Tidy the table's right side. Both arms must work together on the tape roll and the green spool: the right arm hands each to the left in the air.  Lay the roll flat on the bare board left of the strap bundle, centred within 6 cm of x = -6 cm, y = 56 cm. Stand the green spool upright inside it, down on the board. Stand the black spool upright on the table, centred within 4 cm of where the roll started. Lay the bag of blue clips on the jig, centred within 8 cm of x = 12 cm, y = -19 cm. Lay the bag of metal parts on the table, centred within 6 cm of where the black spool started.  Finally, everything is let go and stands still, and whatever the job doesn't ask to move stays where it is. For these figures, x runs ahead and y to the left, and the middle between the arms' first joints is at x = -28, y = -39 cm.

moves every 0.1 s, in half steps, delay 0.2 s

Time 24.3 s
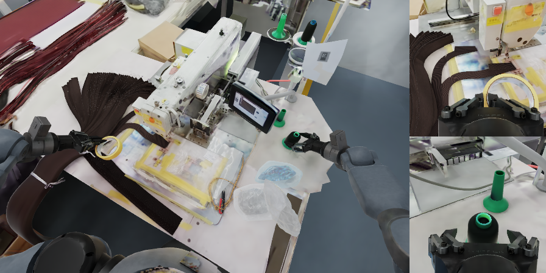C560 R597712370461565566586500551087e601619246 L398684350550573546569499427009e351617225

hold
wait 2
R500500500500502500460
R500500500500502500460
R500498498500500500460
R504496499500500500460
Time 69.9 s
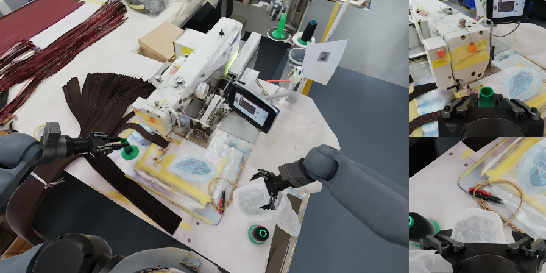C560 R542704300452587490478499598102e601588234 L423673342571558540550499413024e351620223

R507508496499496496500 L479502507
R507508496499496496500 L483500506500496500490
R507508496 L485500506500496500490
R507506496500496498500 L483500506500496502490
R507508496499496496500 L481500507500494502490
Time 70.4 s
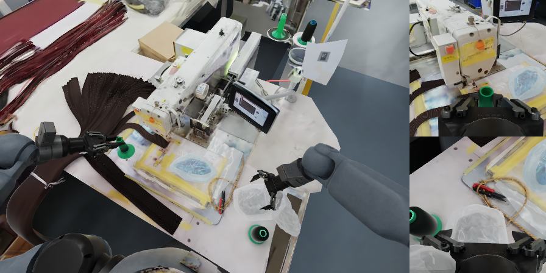C560 R543705300455588489475500597102e600588236 L420674343570559542552499415024e351620222

R505506497 L487500505
R504504499 L493500504
R504502499 L497500503
R504502499 L496500501
R504502499 L496500501
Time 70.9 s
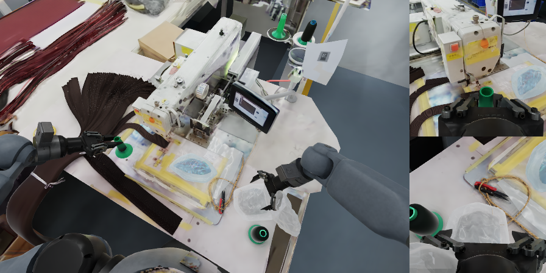C560 R544706299456589488473500596102e600588237 L418674344568559543554499416024e352620221

R504502499 L497498503
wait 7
R495518497
R490536494
R487550489
R485550489
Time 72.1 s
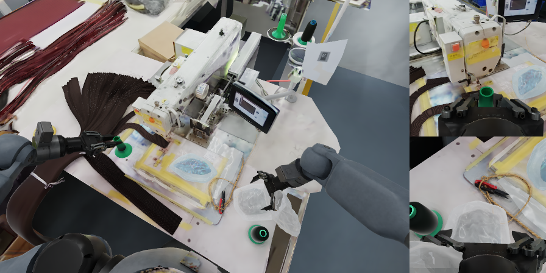C560 R544708299457589488473500596102e600589237 L418674344568559544555499416024e352620221

R487544491
R492524494
R495518497
R494520499
R493522496
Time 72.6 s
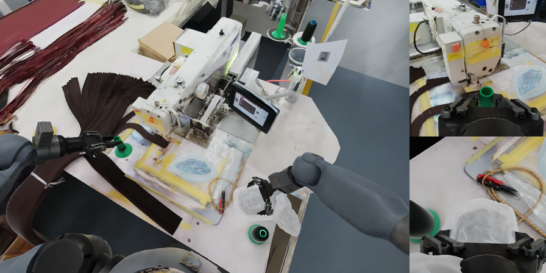C560 R542719297456589487473501596102e599594241 L418674344568559544555499416024e352620221

R495516497
R496512499
R496512499
R498512499e504514501
R498512499e504514499
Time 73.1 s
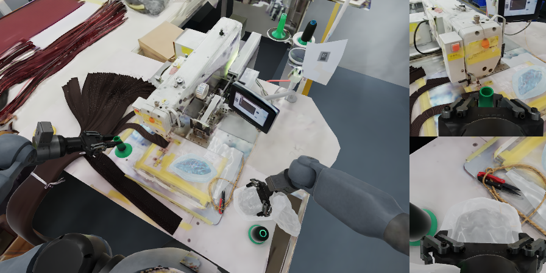C560 R540723296456589487473501596102e599597242 L418674344568559544555499416024e352620221

R496510499
R498506500
hold
hold
hold
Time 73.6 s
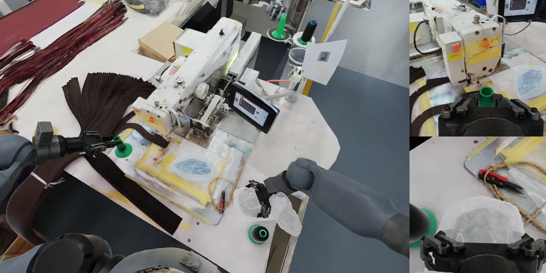C560 R540725296456589487473501596102e600599243 L418674344568559544555499416024e352620221

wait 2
R500498502500498502460
R500498502500498502460
R500500502500500500460
R500502500500500500460
R500502500500500500460
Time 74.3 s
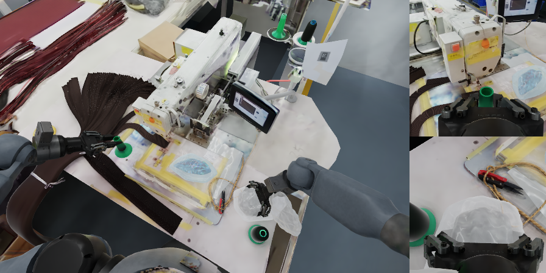C560 R540725296456589487472501596096e600599243 L418674344568559544555499416024e352620221

R500502500500500500460
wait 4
R502492501 L488502503500498500490
R503482503 L479502507500494500490
R508458506 L456504515498486500490
R509440512 L439506519496480499490
